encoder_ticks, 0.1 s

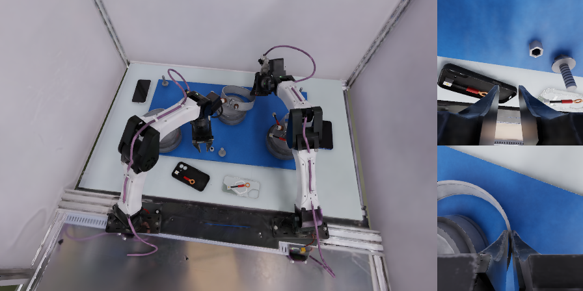R joints 7 145 124 -27 -21 6, 601 -153 59, 57 44 -69, 29 -90 -34, 5. L joints -37 124 102 -70 0 -43, 295 61 73, -1 1 -100, 11 -99 -1, 24. Camera -149 -25 937, 47 3 -88, 3 -100 -1
2129,3693,3459,1743,1806,2121,5,1629,3458,3204,1256,2048,1564,24

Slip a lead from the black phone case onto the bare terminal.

2129,3693,3459,1743,1806,2120,0,1627,3351,3026,1337,2043,1631,23
